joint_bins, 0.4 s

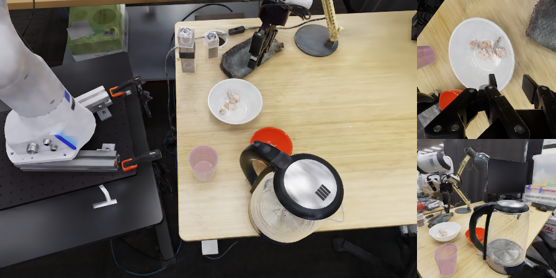R joints 14 36 -4 -102 -13 111 65, 534 31 115, -38 -34 -86, 64 57 -51, 42. Camera 260 -447 709, 13 43 -89, 96 -28 0

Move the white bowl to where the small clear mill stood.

128 128 128 125 127 131 129 121
